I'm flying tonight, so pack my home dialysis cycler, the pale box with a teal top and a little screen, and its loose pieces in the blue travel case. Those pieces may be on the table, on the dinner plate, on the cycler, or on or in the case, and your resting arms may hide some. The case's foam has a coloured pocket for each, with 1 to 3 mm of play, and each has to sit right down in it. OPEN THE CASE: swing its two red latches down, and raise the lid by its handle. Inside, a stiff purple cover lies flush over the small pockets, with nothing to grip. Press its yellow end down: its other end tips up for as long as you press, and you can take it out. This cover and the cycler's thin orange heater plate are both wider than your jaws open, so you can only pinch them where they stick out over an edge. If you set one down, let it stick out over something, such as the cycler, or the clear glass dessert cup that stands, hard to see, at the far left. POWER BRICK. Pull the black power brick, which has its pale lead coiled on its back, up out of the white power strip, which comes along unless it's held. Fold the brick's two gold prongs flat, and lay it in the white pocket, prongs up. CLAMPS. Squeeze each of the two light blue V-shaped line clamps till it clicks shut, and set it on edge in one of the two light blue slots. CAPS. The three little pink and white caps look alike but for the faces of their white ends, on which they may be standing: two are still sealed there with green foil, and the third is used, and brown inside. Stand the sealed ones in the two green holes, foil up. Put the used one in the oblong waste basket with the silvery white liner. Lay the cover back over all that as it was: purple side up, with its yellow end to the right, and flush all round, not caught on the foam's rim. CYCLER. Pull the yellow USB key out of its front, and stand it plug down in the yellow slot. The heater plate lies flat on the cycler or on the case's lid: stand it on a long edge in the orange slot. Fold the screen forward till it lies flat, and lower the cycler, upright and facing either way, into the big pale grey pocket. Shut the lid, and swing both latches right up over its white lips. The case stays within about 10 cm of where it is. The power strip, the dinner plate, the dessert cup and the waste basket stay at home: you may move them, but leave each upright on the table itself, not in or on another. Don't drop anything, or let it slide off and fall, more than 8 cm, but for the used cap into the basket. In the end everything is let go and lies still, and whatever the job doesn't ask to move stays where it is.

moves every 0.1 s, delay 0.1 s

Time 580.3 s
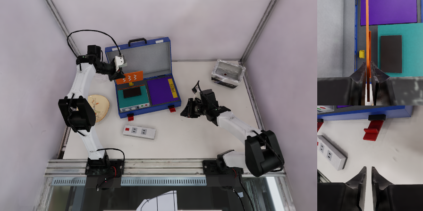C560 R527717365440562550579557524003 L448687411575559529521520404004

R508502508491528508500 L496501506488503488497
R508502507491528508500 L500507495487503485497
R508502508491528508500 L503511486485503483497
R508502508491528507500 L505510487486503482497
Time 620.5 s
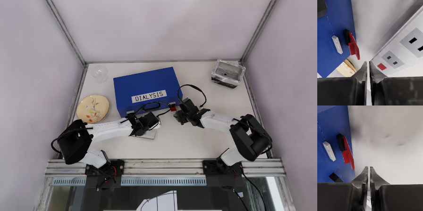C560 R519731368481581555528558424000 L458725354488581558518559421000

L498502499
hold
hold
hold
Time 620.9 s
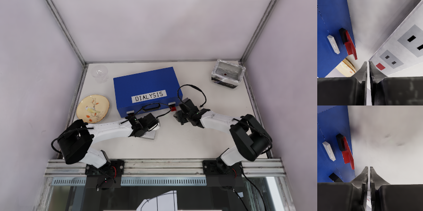C560 R519731368481581555529558424000 L457726354487581557516559421000

hold
R500502505 L498501505500499500500
R500503509 L497503511499498499500
R499504513 L496507514
R496505515 L496511516
R494504519 L498513515
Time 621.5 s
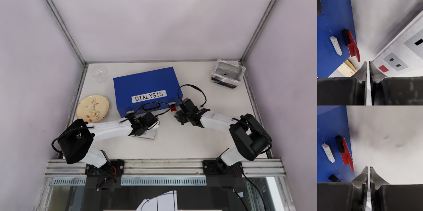C560 R519732369482582554528557423000 L456726356486580558517559421000

R491500520 L500514514
R491492520502498502500 L501506511
R492486517502498502500 L501498509
R493481517502498502500 L502490509
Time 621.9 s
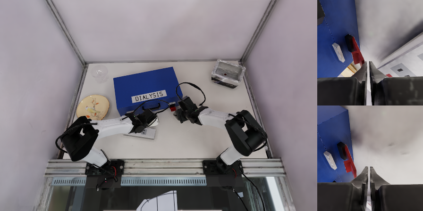C560 R518733372482582554528557423000 L455729360485580558517560421000

R494481515 L502484512
R495483515 L501479516
R494480520 L501475520
R493482522 L501477520
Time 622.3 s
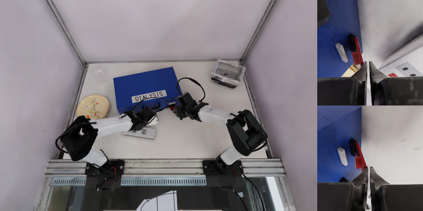C560 R517728375482583553528556422000 L454727362485582556516558420000

R493487522 L502481517
R494492519 L502485515
R495495516 L503487512
R495495517 L503488513
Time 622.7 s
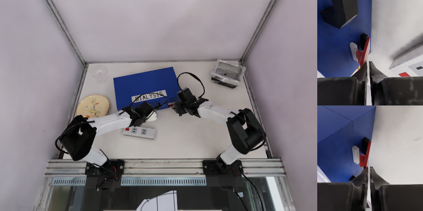C560 R516725378481582554528557423000 L453724366485581556516558420000

R495495518 L503488514
R495496518 L503489514501500497500
R496496516 L504490512
R496497513 L504492510
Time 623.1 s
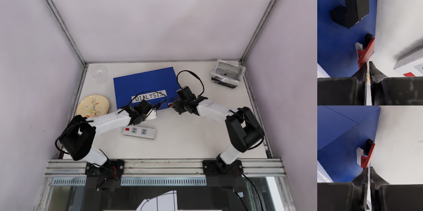C560 R516725380481583553528556422000 L453723368485582556516558420000

R496496512 L505492509
R496496512 L505492509
R496496512 L505492509
R496496512 L505492509
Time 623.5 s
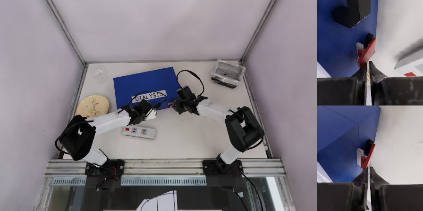C560 R516725380481583553528556422000 L453723368485582556516558420000

R496496511 L505493508
R497496508 L504497505
R498496506 L503498504
R498497504 L503498504
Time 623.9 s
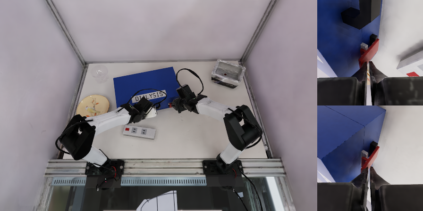C560 R516725382481582553529557423000 L453722369486582555517557420000

R498497503 L503498504
R499498502 L503498504
R499498502 L503498504
L503498504
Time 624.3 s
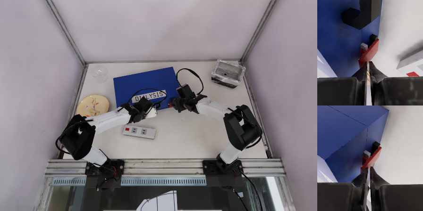C560 R515724383480582554529558423000 L453722369486582555517557419000

L502498503
L502498503
L502498503
L502498503
L502498503
L502498503
L502498503
L502498503
L502498504
L502498504
L501498505
L501498505
L501498505
L501498505
L501498505
L501498505
L501498505
L501498505
L501498505
L501498505
L501498505
L501498505
L501498505
L501498505
L501498505
L501498505
L501498505
R500494491 L504493496
R501489482 L507488487
R503483475500499500514 L508482480501500500514
R507478470500500500510 L506476475501499500510
R510481465497500498526 L499476468498499502526
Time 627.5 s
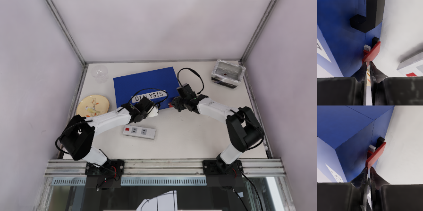C560 R514719383478579557527562426006 L457718370490580559518559422007

R514492460493500495516 L489479462495497505516
R517502456490500492529 L482486455491497508529
R518504456489500491518 L479490452488497510518
R517508463489501491512 L477498458488497511512
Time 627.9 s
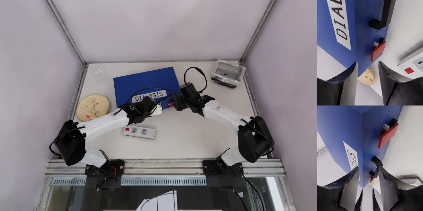C560 R514708379474575561524567429037 L463708367496576565521564426038

R516514470490501491500 L474504465488497512500
R514518476490501491500 L473511469488497512500
R513520478491500491500 L474512471489497512500
R512519479492500492500 L476512473489498511500
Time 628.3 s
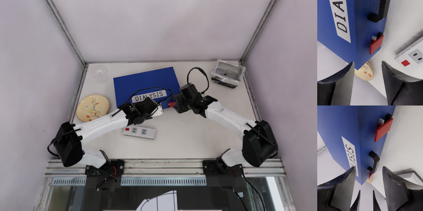C560 R515706376475576560524565428043 L463705364495577564522563426044

R511518480492500492500 L477511474490498511500
R511516481493500493500 L478510476490499510500
R510515484493500494500 L478509479491499510500
R509513488495500495500 L480509482492500509500
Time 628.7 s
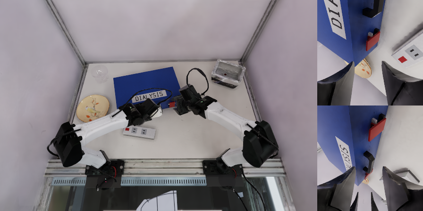C560 R516707373477578558526563427043 L462705362493578562522562425044

R507512491496500496500 L482509485493500509500
R505511494497500497500 L485509488494500508500
R503507496 L489508491495500507500
R501502499 L493505495497500504500
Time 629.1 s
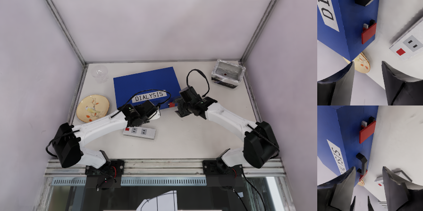C560 R518710370480581555529558424043 L458706358489580558520559422044

L497503498498501502500
L499502500
hold
L501500501
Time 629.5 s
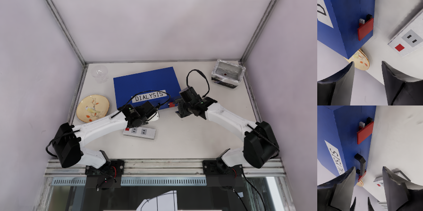C560 R518710370481582554529558424043 L457707357486581557518558421044

L502500501
L502500501
L502500501
hold
L502500501
L502501501
L502501501
L502501501
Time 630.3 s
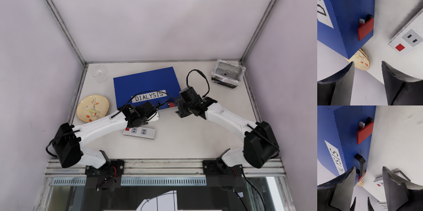C560 R518710370481582554529558424043 L456707357486581557517558421044

L502501500
L502500500
hold
hold
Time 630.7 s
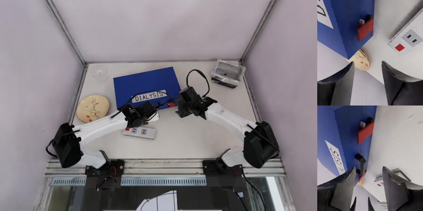C560 R518710370481582555529558424043 L457707357487581556517558420044

hold
hold
hold
hold
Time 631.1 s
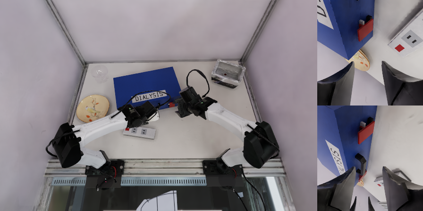C560 R518710370481581555529558424043 L457707357487581556517558420044

hold
hold
hold
hold
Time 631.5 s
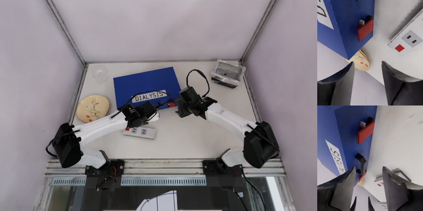C560 R518710370481581555529558424043 L457707357487581557517558420044

done
